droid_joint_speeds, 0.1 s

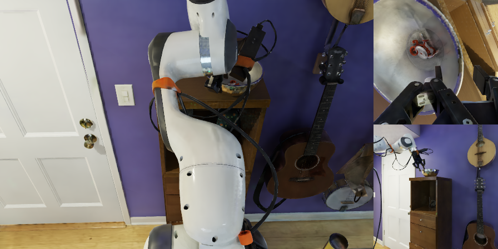R joints 29 -10 -27 -78 -16 93 -65, 548 -82 675, 40 -19 -90, -81 38 -44, 46. Camera -207 2 1199, 74 2 -68, 3 -100 0

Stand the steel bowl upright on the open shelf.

[0.00, -0.03, 0.00, -0.12, -0.02, 0.09, 0.02, 0.47]
